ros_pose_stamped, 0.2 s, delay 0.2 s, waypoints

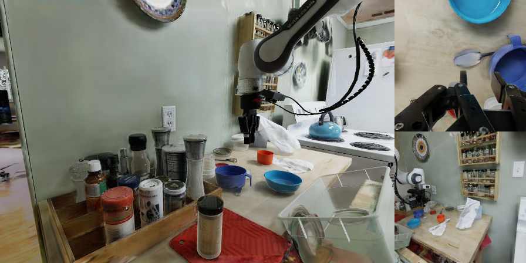R 437 183 142, -9 6 -99, -17 98 7, 36. Camera 54 784 307, 73 -65 -19, -66 -75 1
pose: {position: {x: 0.4370, y: 0.1834, z: 0.1425}, orientation: {x: 0.085, y: -0.995, z: -0.034, w: 0.041}}
gripper: {position: 0.0361}

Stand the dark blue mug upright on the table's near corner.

pose: {position: {x: 0.4474, y: 0.2050, z: 0.1153}, orientation: {x: 0.086, y: -0.995, z: -0.045, w: 0.034}}
gripper: {position: 0.0366}
